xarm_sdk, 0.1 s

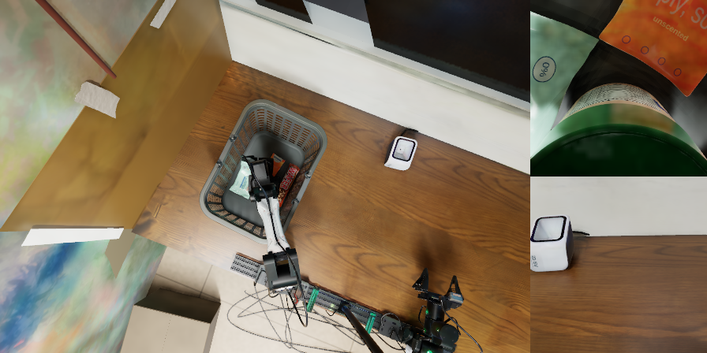R 242 -222 189, 99 13 -10, 13 -99 -3, 97. L 324 452 96, 26 8 -96, 32 -95 0, 66. Camera 180 396 1390, 13 5 -99, 37 -93 0
right.set_servo_cartesian([241.5, -221.8, 189.4, -161.6, -84.1, -11.1])
right.set_gripper_position(850)
left.set_servo_cartesian([323.8, 452.0, 95.8, 179.7, -15.8, 18.5])
left.set_gripper_position(579)

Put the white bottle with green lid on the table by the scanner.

right.set_servo_cartesian([241.5, -221.8, 189.5, -161.4, -84.2, -11.2])
left.set_servo_cartesian([323.9, 451.8, 122.0, 179.8, -16.3, 18.5])
left.set_gripper_position(490)
